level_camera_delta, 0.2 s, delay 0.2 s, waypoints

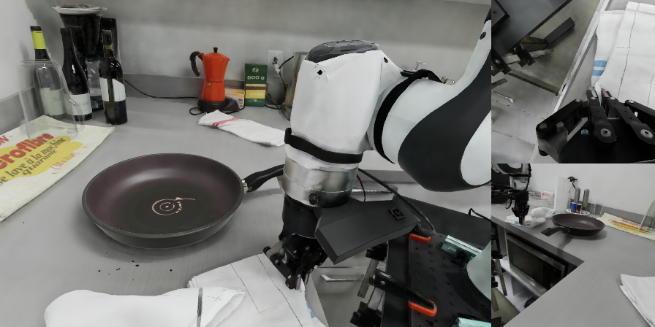R 108 366 330, 1 100 -2, -88 0 -48, 9. Camera 389, 4 45 89, 100 -8 0

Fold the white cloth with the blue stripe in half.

R534470522503499501491
